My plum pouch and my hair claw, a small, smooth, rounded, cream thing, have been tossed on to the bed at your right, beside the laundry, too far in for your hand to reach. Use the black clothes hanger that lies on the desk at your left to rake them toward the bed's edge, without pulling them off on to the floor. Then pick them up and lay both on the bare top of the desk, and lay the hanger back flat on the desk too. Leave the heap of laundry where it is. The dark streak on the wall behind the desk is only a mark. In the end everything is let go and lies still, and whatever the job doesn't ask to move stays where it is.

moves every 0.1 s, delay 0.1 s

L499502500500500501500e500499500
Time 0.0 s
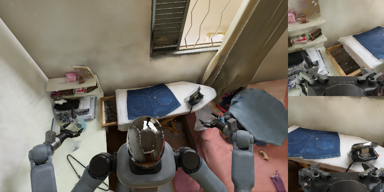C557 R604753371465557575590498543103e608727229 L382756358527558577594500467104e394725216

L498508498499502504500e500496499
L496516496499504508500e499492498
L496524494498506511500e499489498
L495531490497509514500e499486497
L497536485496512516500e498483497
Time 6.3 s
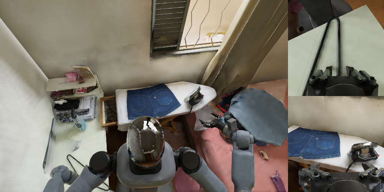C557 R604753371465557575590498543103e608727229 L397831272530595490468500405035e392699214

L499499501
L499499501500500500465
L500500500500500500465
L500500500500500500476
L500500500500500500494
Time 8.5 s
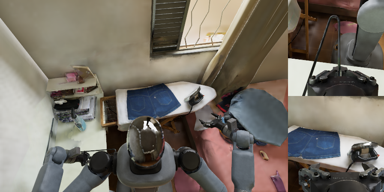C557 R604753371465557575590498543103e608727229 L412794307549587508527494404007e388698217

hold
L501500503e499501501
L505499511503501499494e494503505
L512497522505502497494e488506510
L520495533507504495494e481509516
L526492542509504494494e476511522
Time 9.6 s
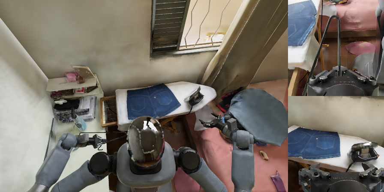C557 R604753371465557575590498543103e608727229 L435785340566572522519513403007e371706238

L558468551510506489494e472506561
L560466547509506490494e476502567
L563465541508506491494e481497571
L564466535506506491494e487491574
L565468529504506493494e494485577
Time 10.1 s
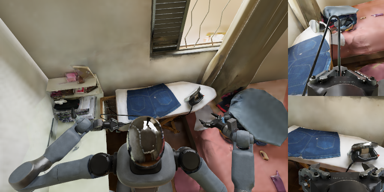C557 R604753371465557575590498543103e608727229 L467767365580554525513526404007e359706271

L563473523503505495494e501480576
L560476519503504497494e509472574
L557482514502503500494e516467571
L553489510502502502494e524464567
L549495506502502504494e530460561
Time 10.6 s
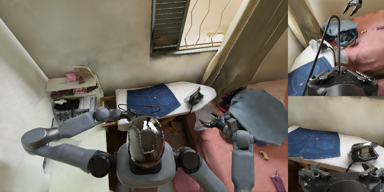C557 R604753371465557575590498543103e608727229 L499755375585547522509529405007e363693310

L543501503501501506494e536458555
L537506504502500508494e541457548
L530511504503499509494e545457541
L523514505504499510494e547459533
L516516506505498511494e548461526
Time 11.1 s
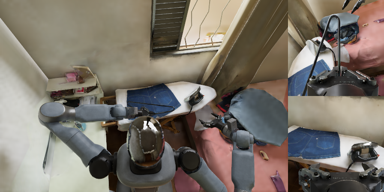C557 R604753371465557575590498543103e608727229 L519757377579556524505533406007e383672336

L511516508506497511494e548464520
L507516507506497511494e546468515
L503516507505497510494e543472510
L500514508505498509494e539476506
L498510509506498508494e533481503
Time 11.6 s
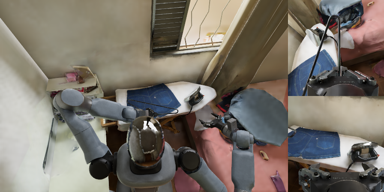C557 R604753371465557575590498543103e608727229 L524766381566567534503542409007e406656345

L497507509505498506494e526485502
L497506505503498505494e519490501
L498503504502499503494e511494500
Le504497500
hold
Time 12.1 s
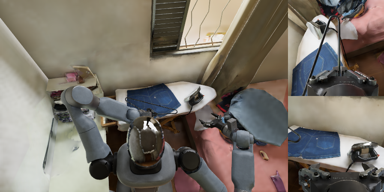C557 R604753371465557575590498543103e608727229 L523769383559571539502548412007e417650346

L501499501
L501499501
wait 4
R493502501500499503500e501500502
R476506504499495510500e506500506
R455510507498491519500e512501512
R439511507497489527500e515501517
R433510504495489533500e517500520
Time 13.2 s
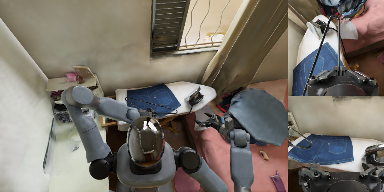C557 R590756373448549570584517551103e611727232 L523769384559571540502548412007e417650346

R435508502493490536500e519499524
R444507501491492536500e520499526
R454507501490494534500e519498526
R466508502489497530500e517497525
R478510502488499525500e514496521
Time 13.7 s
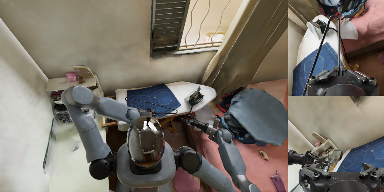C557 R561758374418512556548569555103e620727244 L523769384559571540502548412007e417650346

R487510502490501518500e510497516
R494508502494501510500e506498509
R498504501498500503500e502499504
R500501501
hold
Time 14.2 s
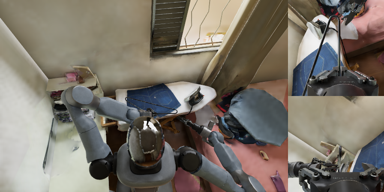C557 R556761375417500556531583546103e624726250 L523769384559571540502548412007e417650346

hold
hold
R495500503500500500460
R490500507500500500460
R489498506500500500460
R490498505500500500466
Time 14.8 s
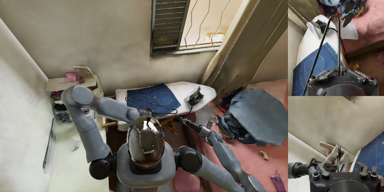C557 R554761377417500556531583546068e625726252 L523769384559571540502548412007e417650346

R489499506500499500478e505498510
R489499506500499500489e506498512
R490499505
R491499504
R492498504
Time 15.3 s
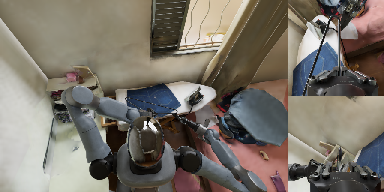C557 R549761379417501556531583545041e627726255 L523769384559571540502548412007e417650346

R493499504
R494499503
R494499503
R494499503
R494499503
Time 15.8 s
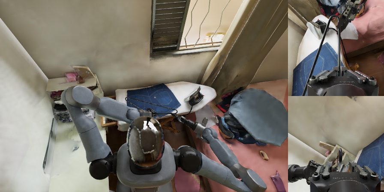C557 R546761381417501556531583545041e628726258 L523769384559571540502548412007e417650346

R495499503
R495498502
R495499502
R495499502
R495499503
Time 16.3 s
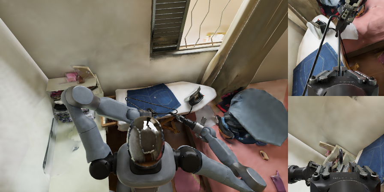C557 R544761383417501556531583545041e628727260 L523769384559571540502548412007e417650346

R495499503
R495499502
R495499502
R495498502
R496498502
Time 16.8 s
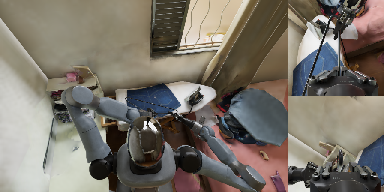C557 R542761384417501556531583545041e629727262 L523769384559571540502548412007e417650346

R498499501501500501460
R499500500501500500460
R500501500500500500471
R500500500500500500491
R500499500500500500494
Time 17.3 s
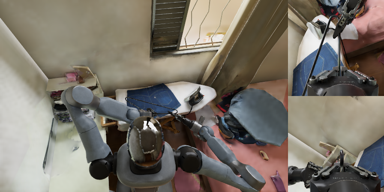C557 R542761384417500556531583546007e629727262 L523769384559571540502548412007e417650346

R500499500500500500494
R500500500500500500494
R499500499
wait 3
L499500500500500500529
L499500500500500500529
L500500500500500500523
L500500500500500500507
hold
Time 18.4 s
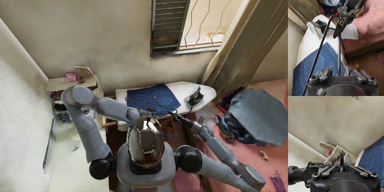C557 R541761384417500556531583546007e629727262 L523769384559571540502548412034e416649345

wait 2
L494490496500501497500
L487480493500503494500
L478468488500505491500
L472460484500506489500
L482475490500503493500
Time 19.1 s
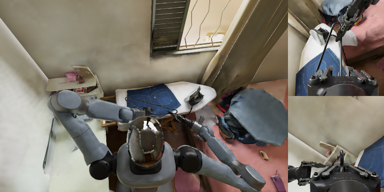C557 R541761384417500556531583546007e629727262 L516759380568564536501548412034e404648337

L495494496
L500501498
hold
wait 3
R503498502501501500494e499501499
R510495505504502498494e497504494
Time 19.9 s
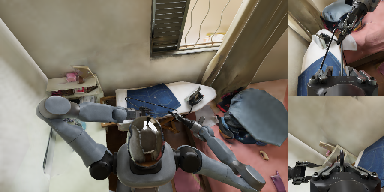C557 R542761384417500556531583546007e628728261 L513755379571561535502548412034e396649329

R520490509509504494494e493509487
R531485513512507491494e488513480
R542482515515510488494e484516474
R555480514517513485494e479518470
R569479511517517482494e474519466
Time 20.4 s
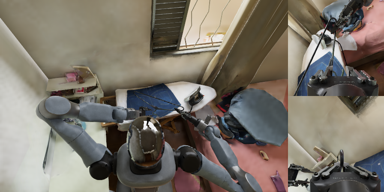C557 R557755389424501565549566557007e623733253 L513755379571561535502548412034e396649329

R583480506516520478494e469519464
R595481497514523476494e465518464
R606482485512525474494e461517464
R613484471508527472494e457516465
R617485456504529472494e455514467
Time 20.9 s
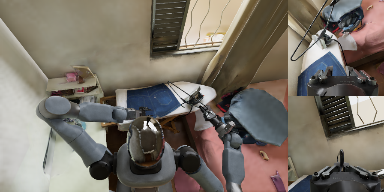C557 R604746387457509590589521541007e605743235 L513755379571561535502548412034e396649329

R616485439501531473494e453511469
R611486424498531474494e452509472
R601486412494530476494e454507477
R588486405492529479494e456504481
R573485403492527482494e459502484
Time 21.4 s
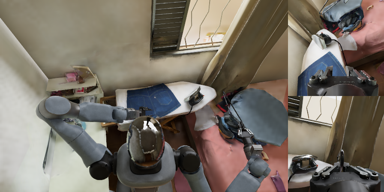C557 R660740350517521596596474489007e582748221 L513755379571561535502548412034e396649329

R556486409492523485494e464501488
R540487422492519488494e472500491
R526489441494514492494e479500494
R513493465497508495494e488500497
R505497487499503498494e496500499
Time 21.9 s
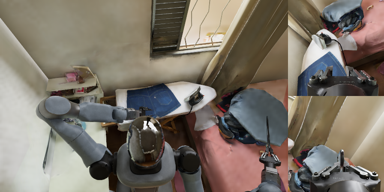C557 R683735310553526581579451463007e566748216 L513755379571561535502548412034e396649329

R501499498
hold
hold
R500498501
R500498501
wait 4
R511510497498502501494e505497499
R538538485492509502494e514493499
R568575466484516502494e524488500
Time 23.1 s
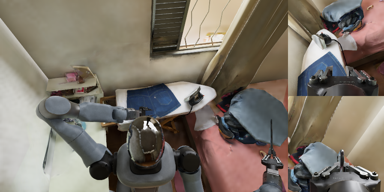C557 R688738307557528577577449461007e567747215 L513755379571561535502548412034e396649329

R583604447476520502494e532483501
R582617430468520499494e537479502
R569611418464517496494e537478504
R553590417464512494494e533480506
R537563428468507494494e527483506
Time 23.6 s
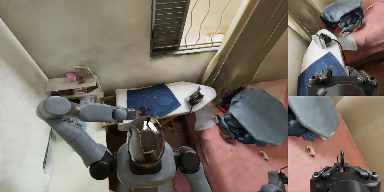C557 R725787276578552534561426472007e583739216 L513755379571561535502548412034e396649329

R521535454479504496494e517489504
R508514479492502499494e507496502
R501504495
hold
hold
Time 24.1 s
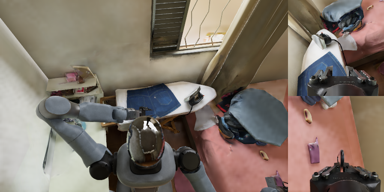C557 R733799261582555516557419487007e590734218 L513755379571561535502548412034e396649329

hold
R499501500500498503494
R499501501500496505494
R500500500500495507494
R498502500500493510494
R498501499500493510494
R499500497500493510494
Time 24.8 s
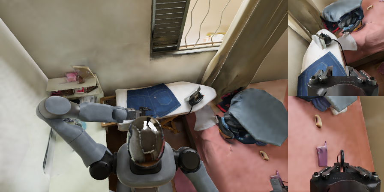C557 R732801263572565525568427493007e593729218 L513755379571561535502548412034e396649329

R494499497500495508494
R491496496500498506494
R486497499500497506494
R486495500500498505494
R487494498500500504494
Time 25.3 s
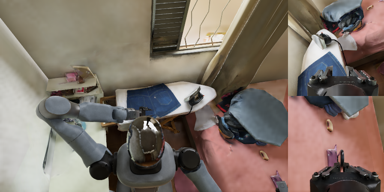C557 R727799263560574531578438498007e596723218 L513755379571561535502548412034e396649329

R486495499500500503494
R485495499500500503494
R485495500500500504494
R487496500500500503494
R487496499500500503494
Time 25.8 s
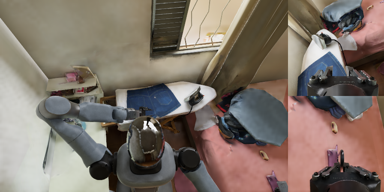C557 R721796263556577531581442498007e593720215 L513755379571561535502548412034e396649329

R485496499500500504494
R485495499500500504494
R485495499500500504494
R485495499500500504494
R487496500
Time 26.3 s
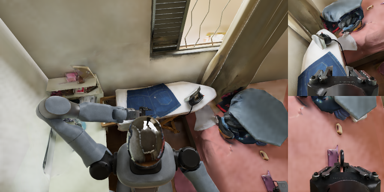C557 R714793263551580531585447498007e591717213 L513755379571561535502548412034e396649329

R487497499500501503494
R485496499500501504494
R484496499499500504494
R484496499499500504494
R485496500500500504494
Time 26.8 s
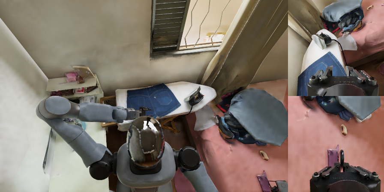C557 R708791263547583531587451498007e588714211 L513755379571561535502548412034e396649329

R487497499500500504494
R487497499500500504494
R485497499500500504494
R484497499500500504494
R483496499500500504494
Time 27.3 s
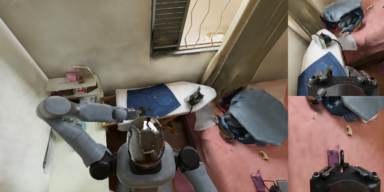C557 R701788263542585531590457498007e586711210 L513755379571561535502548412034e396649329

R483496499500500504494
R486497499500500504494
R487497500500500504494
R485497499499500504494
R484498499499500505494
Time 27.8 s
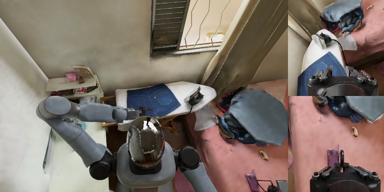C557 R695786263536588531593463498007e584708209 L513755379571561535502548412034e396649329

R484497499500501505494
R484497499500501504494
R486498499500500504494
R486498500500500504494
R484498500500500504494
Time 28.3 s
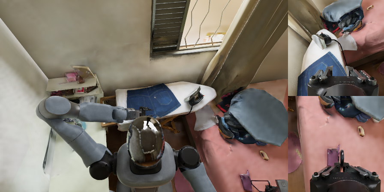C557 R688784263530590531595469498007e582705208 L513755379571561535502548412034e396649329

R484497499500500504494
R484497499500500505494
R484497499500500505494
R487498499500500503494
R499488499
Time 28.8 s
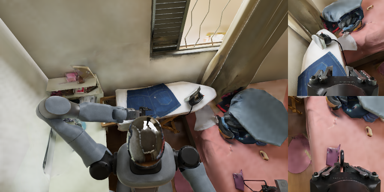C557 R681783263523592532597476498007e580702207 L513755379571561535502548412034e396649329

R508478500500501499494
R519464500500502496494
R522457500500502496494
R515472500499501497494e506496503
R505492499e502504500
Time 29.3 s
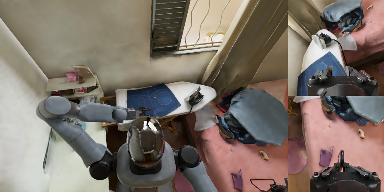C557 R686769264527591531596473497007e582697208 L513755379571561535502548412034e396649329

hold
hold
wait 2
R502502500e500504500
R507507500501500497494e501512500
R516513501501499494494e502524500
